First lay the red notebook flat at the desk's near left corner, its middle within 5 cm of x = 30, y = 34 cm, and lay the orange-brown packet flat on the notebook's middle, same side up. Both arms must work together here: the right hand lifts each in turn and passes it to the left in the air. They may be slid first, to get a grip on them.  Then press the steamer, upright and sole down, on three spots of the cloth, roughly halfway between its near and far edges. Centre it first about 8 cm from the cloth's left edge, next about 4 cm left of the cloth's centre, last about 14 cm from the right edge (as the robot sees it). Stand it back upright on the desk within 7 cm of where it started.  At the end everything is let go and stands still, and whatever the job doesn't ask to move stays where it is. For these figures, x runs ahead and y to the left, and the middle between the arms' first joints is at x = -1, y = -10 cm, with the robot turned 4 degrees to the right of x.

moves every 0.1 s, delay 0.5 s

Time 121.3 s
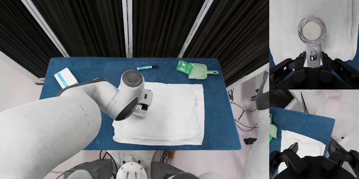C568 R625641284500600500518500402085e527553219 L496690303498600500478500403040e449549232

L456486491
L455486491
L451486491
L459487491
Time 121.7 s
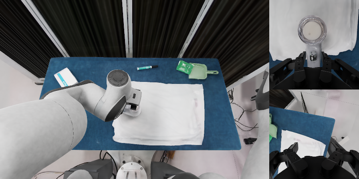C568 R625641284500600500518500402085e527553219 L484690304498600500478499403040e445548229

L457487491
L457487490
L452487491
L463487491
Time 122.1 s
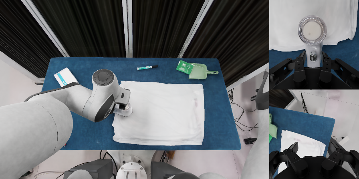C568 R625641284500600500518500402085e527553219 L472689304498600500478499403040e442547226

L461488491
L459488491501502498490
L467489491501502498490
L462489491
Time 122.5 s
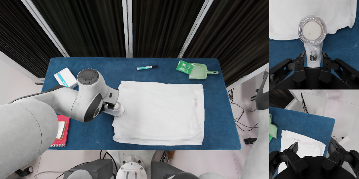C568 R625641284500600500518500402085e527553219 L460689304498600499478499402040e439546224

L459490491
L459493491
L461495490
L472501490
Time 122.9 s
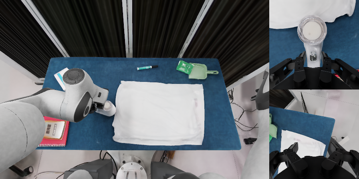C568 R625641284500600500518500402085e527553219 L449689304498600499478499402040e436546223

L482506490
L491510491
L495513493
L496510494
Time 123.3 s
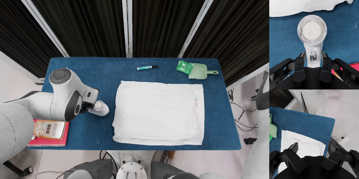C568 R625641284500600500518500402085e527553219 L438690304499600499478499402040e434546223

L496508495
L497506495
L497504496
L498504496
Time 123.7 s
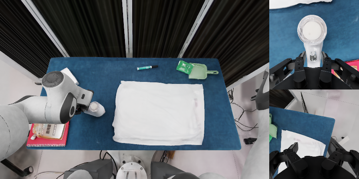C568 R625641284500600500518500402085e527553219 L433692303499600501478500402040e433546224

L498505496
L498505496
L498506496
L499506496
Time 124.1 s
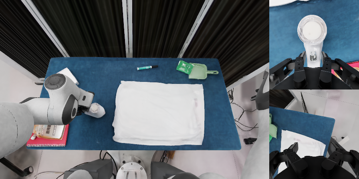C568 R625641284500600500518500402085e527553219 L433695303499600500478500402040e434547227

L499504496
L499501496
L499500496
L499500496
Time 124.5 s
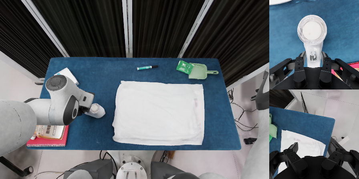C568 R625641284500600500518500402085e527553219 L433697303498600500477500403040e434547229

L499500496
L500500496
L500499496
L500499496
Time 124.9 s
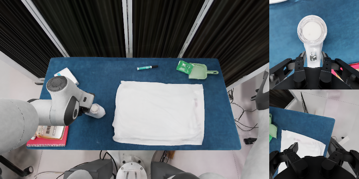C568 R625641284500600500518500402085e527553219 L432699303498600501477500403040e434548231

L500499496
L500499496
L500499496
L499499496
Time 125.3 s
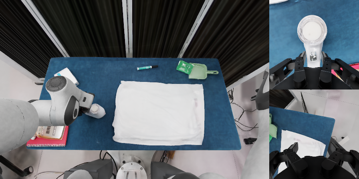C568 R625641284500600500518500402085e527553219 L432699303499600501477500403040e434548231

L499499496
L500499496499500500528
L500499496499500500528
L499499496499500500528
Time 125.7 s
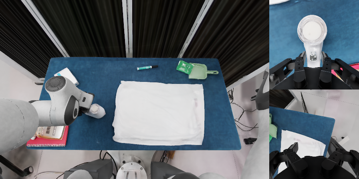C568 R625641284500600500518500402085e527553219 L432699303500600501477501403040e434548231

L500499497500500500522
L500498499500500500511
L500498501
L500498502
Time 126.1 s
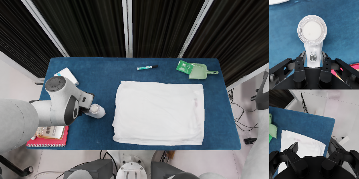C568 R625641284500600500518500402085e527553219 L432699303500600501477501403043e434548231

hold
hold
hold
hold
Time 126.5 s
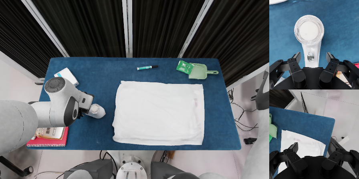C568 R625641284500600500518500402085e527553219 L432699302500600500477500403068e434548230

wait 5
L500487501
L500474501
L498452501
L496435500
L486425494502496501517
L477423488502494501517
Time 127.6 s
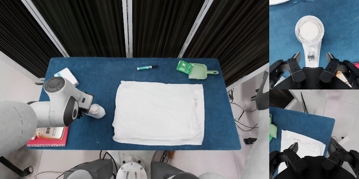C568 R625641284500600500518500402085e527553219 L432698302500600500477500403068e434547229

L467428481502492501516
L461434477502490501505
L458439476502490501500
L458441476502490501500
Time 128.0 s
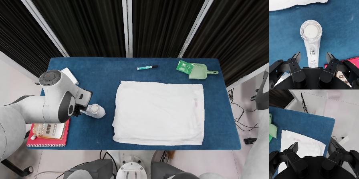C568 R625641284500600500518500402085e527553219 L432687302500600498475498403068e432545219

L459443477502490501500
L460444478502491501500
L464450481502492501500
L468456484501494501500
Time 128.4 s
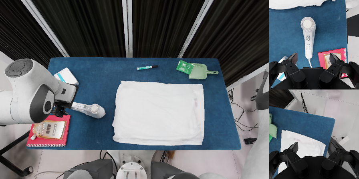C568 R625641284500600500518500402085e527553219 L423665298501600498482498402085e430545195

L476467488501496501500
L481476492500497501500
L488488496
L492496499
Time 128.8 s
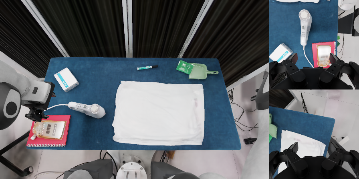C568 R625641284500600500518500402085e527553219 L411648291501600499492499400085e430549179

L495500501
L496501501
L496501501
L496501501
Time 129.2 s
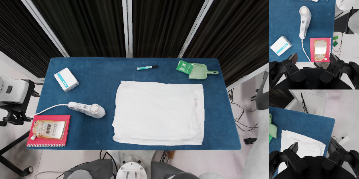C568 R625641284500600500518500402085e527553219 L404637287501600500498500400085e432552172

L497501501
L498501501
L499501502
L499501502
L500501502
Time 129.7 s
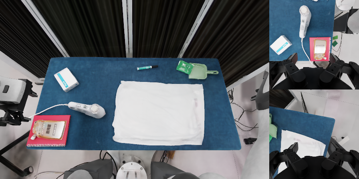C568 R625641284500600500518500402085e527553219 L403636286501600500498500400085e432552172

L500501502
L500501502
L500501502
L500501502
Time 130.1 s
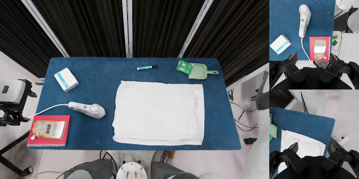C568 R625641284500600500518500402085e527553219 L403636286500600500498500400085e432552172

L500501502
L500501502
L500501502
L500500502
L500500502
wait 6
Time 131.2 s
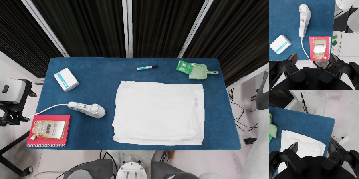C568 R625641284500600500518500402085e527553219 L402637286500600500498500400085e432552172

hold
hold
hold
hold
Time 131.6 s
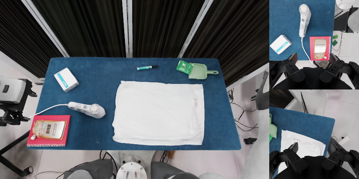C568 R625641284500600500518500402085e527553219 L402637287500600500497500400085e432552172

done
